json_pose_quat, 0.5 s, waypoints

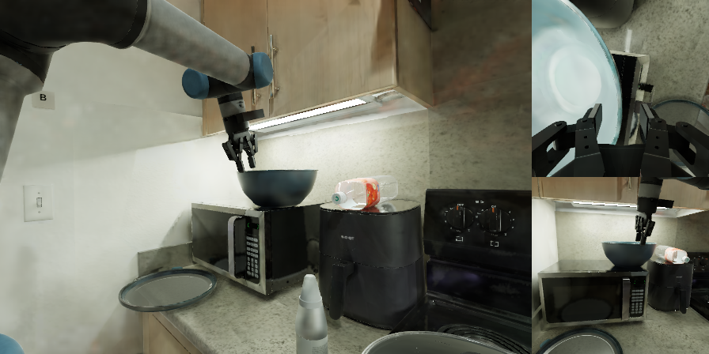R 637 161 423, 29 -5 -95, -94 17 -30, 42. Camera -27 -307 381, 86 51 0, 51 -86 -2
{"arm": {"position": [0.637, 0.161, 0.423], "rotation": [0.096, -0.635, 0.757, -0.117], "gripper": 0.042}}

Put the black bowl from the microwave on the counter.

{"arm": {"position": [0.648, 0.159, 0.387], "rotation": [0.095, -0.635, 0.758, -0.116]}}
